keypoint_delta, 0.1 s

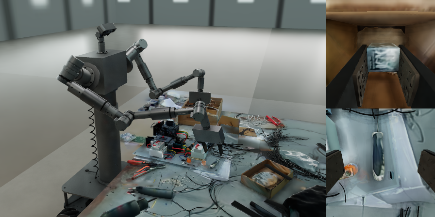R 266 763 1433, 30 93 21, 82 -14 -56, 78. L 258 787 2046, -4 98 -17, -96 1 29, 26. Camera 865, 0 34 94, 100 0 0

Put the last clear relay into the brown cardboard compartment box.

R500500500500500500500500500 L500506500506500498494501502
